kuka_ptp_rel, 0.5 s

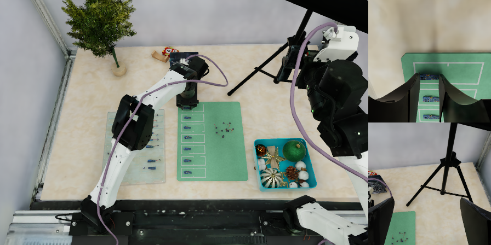R joints 21 56 78 -28 24 4, 315 -265 424, 99 -7 -11, -7 -100 -4, 86. L joints -34 143 126 -56 -12 -31, 444 30 20, 34 2 -94, -1 -100 -3, 27. Camera -155 16 959, 49 2 -87, 0 -100 -2

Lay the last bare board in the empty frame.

L: PTP_REL {A1 0.02, A2 0.12, A3 -0.08, A4 0.23, A5 0.02, A6 0.01}
L: GRIP(20.0)
